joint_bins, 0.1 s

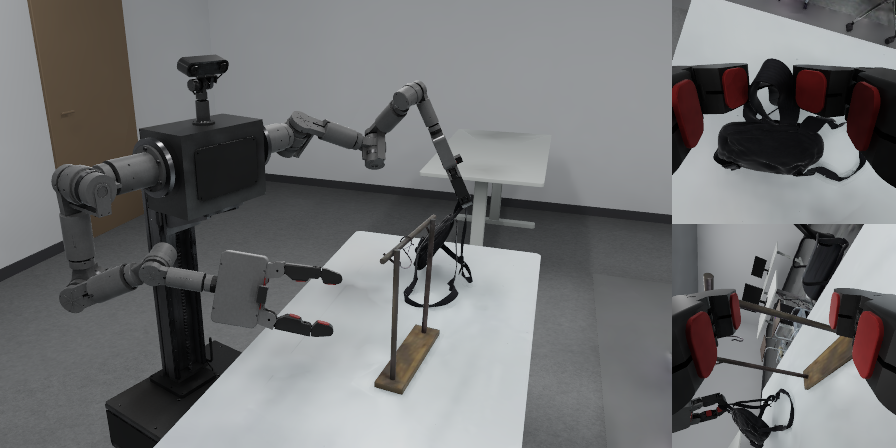R joints 89 -90 62 116 10 -35 -120, 638 -120 265, 81 56 -17, 6 -37 -93, 106. L joints -141 -37 108 -98 -46 111 -43, 601 735 290, 38 21 -90, 48 -87 0, 15. Torso joints 580. Base. Camera 1426 -1160 953, -56 75 -34, 80 60 0

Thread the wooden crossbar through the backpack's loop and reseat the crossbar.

128 128 128 128 128 128 128 255 135 134 118 127 122 117 148 16 128 128 128 128
